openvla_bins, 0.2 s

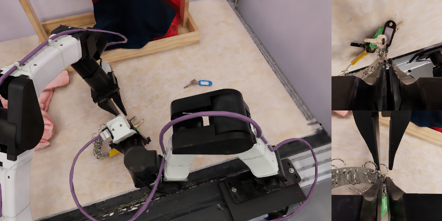R -112 37 745, -39 -76 51, 87 -49 -5, 7. L -131 4 753, 42 61 67, 87 -49 -10, 15. Camera 724, -1 -52 -85

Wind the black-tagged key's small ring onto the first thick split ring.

128 128 128 128 129 128 0 128 128 128 128 128 128 45
